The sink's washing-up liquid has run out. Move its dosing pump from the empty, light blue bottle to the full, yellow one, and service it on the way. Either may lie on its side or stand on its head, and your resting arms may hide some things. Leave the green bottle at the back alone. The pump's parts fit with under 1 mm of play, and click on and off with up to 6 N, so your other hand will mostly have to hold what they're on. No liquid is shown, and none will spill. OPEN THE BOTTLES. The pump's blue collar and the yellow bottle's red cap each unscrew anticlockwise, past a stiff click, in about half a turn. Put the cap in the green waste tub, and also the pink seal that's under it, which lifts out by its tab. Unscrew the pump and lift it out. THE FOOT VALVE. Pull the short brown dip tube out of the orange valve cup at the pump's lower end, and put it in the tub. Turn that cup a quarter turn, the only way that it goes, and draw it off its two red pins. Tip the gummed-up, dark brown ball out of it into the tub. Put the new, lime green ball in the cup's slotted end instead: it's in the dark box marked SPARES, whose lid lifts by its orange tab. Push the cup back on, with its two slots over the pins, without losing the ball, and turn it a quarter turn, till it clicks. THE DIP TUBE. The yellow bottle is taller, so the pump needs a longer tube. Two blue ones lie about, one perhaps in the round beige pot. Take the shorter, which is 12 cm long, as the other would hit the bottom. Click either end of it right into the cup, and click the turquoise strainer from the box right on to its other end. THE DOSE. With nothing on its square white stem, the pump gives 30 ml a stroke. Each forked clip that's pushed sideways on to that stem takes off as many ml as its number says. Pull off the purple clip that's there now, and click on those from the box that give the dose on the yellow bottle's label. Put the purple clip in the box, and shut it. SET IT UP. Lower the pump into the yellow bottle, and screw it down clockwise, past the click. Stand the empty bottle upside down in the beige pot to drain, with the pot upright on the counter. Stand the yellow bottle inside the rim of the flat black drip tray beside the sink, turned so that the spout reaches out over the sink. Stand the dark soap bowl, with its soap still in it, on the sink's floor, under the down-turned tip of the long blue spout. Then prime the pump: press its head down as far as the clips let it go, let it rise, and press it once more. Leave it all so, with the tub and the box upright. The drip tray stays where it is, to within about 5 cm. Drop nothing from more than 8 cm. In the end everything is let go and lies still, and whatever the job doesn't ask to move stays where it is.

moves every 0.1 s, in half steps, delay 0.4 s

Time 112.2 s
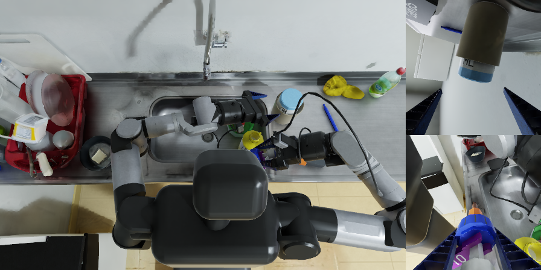C570 R544726312413550498509519598056e632685255 L566732364591531526464532588102e439706321

L436492492458486483500e441482479
L432492494456484482500e440480475
L429494497456482482500e441478473
L425496501456480482500e442476470
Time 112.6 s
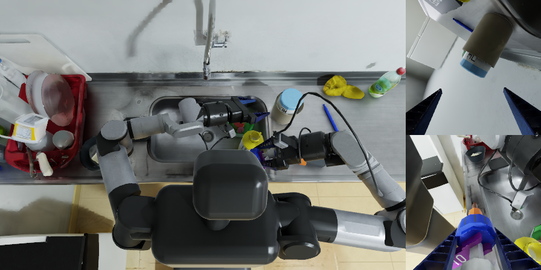C570 R544726312413550498509519598056e632685255 L555730362593527523465559572102e428703318

L422500505454476483500e442476466
L419504508454472483500e445474462
L418506511454470484500e448478459
L409512510450466484500e446476453
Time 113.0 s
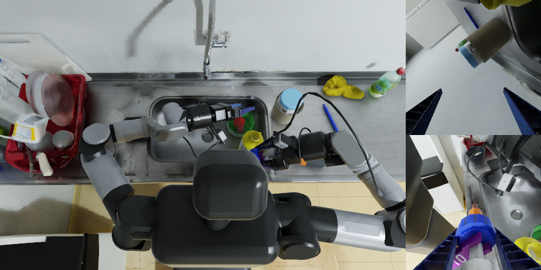C570 R544726312413550498509519598056e632685255 L540728362593522528467584542102e415698313

L407516511454464484500e452472453
L410522507457464485500e458470457
L408528504458464487500e462470455
L409530501459464489500e465470454
